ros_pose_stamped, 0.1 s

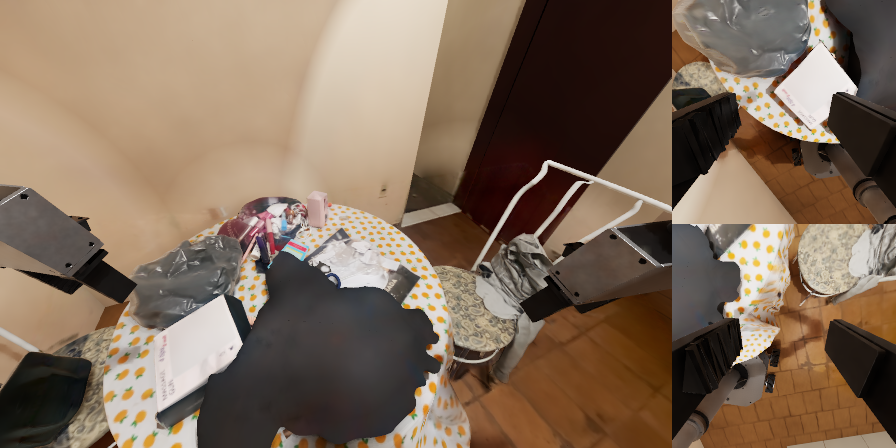R 563 -328 205, 21 4 -98, 17 -99 -1, 72. L 568 332 245, 20 -4 -98, -18 -98 1, 72. Base. Head 0 37. Camera 366 0 503, 80 0 -60, 0 -100 0
right_pose: {position: {x: 0.5626, y: -0.3281, z: 0.2052}, orientation: {x: -0.991, y: -0.083, z: -0.106, w: 0.012}}
right_gripper: {position: 0.0718}
left_pose: {position: {x: 0.5684, y: 0.3319, z: 0.2453}, orientation: {x: 0.991, y: -0.087, z: 0.102, w: 0.013}}
left_gripper: {position: 0.0718}
base: {forward: 0.0000, left: 0.0000, turn_left: 0.000}
head: {pan: 0.000, tilt: 0.645}

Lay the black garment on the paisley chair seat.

right_pose: {position: {x: 0.5626, y: -0.3281, z: 0.2052}, orientation: {x: -0.991, y: -0.083, z: -0.105, w: 0.012}}
left_pose: {position: {x: 0.5684, y: 0.3317, z: 0.2451}, orientation: {x: 0.991, y: -0.087, z: 0.102, w: 0.013}}
base: {forward: 0.0094, left: 0.0018, turn_left: 0.001}
head: {pan: 0.000, tilt: 0.644}
